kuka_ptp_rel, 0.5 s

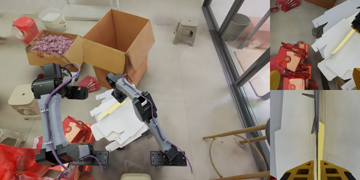R joints 39 141 127 -76 -1 85, 368 75 546, -1 2 -100, -71 -70 0, 3. L joints 14 77 98 -85 8 16, 269 274 808, 45 -3 -89, -7 -100 0, 92. Camera -113 -43 1435, 54 1 -84, 1 -100 -1

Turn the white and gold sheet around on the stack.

R: PTP_REL {A1 -1.79, A2 -1.51, A3 -3.02, A4 1.11, A5 -0.27, A6 12.41}
R: GRIP(0.0)
L: GRIP(92.8)
